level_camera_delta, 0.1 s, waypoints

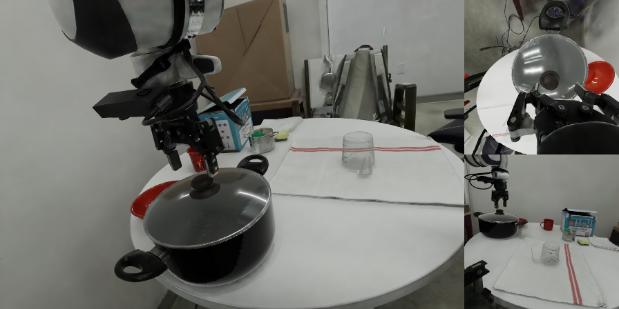R -114 194 404, -2 100 2, -83 -3 55, 88. Camera 362, -9 39 92, 98 22 0

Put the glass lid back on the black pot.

R510425492497500498500
